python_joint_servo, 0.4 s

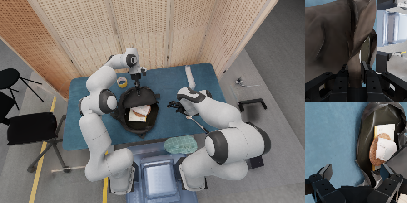R joints 26 -15 -22 -159 56 144 104, 392 -137 163, 14 58 -80, 16 79 60, 82. L joints 20 44 -40 -79 8 77 19, 529 112 197, -65 -9 -75, -75 -4 66, 18. Camera -115 6 1225, 48 0 -88, -4 -100 -2
right.servo_j([0.462, -0.258, -0.391, -2.780, 0.976, 2.516, 1.812])
right.gripper.move(0.082)
left.servo_j([0.346, 0.768, -0.706, -1.385, 0.144, 1.343, 0.327])
left.gripper.move(0.018)

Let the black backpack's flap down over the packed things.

right.servo_j([0.320, -0.298, -0.417, -2.831, 0.621, 2.478, 1.718])
right.gripper.move(0.070)
left.servo_j([0.495, 0.470, -0.799, -1.759, 0.116, 1.661, 0.348])
left.gripper.move(0.055)
